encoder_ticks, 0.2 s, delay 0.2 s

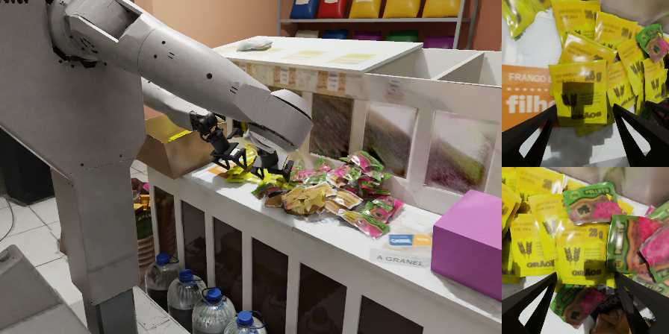R joints -41 -61 74 108 -87 -35 -33, 542 -213 40, 49 17 -86, 37 -93 3, 90. L joints 61 32 -99 -104 122 -6 -59, 518 -37 41, 49 -18 -85, 4 -97 23, 89. Camera -385 -1064 534, 65 68 -34, 72 -69 0
1578,1359,2887,3278,1058,1650,1669,90,2747,2415,922,863,3433,1985,1374,89

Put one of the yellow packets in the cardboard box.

1580,1365,2891,3265,1057,1651,1684,90,2734,2410,930,878,3426,1999,1372,89
